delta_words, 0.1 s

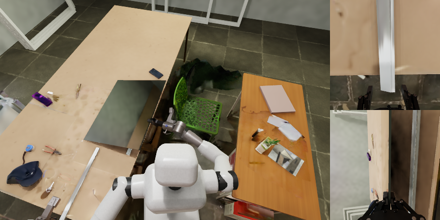R -127 1143 643, -85 33 42, 32 94 -10, 5. L -650 1261 15, 5 98 17, 96 0 -27, 61. Camera 1288, -1 84 54, 100 1 0

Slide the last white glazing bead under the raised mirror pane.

R tipaway 0 close 5 L down 4 close 1
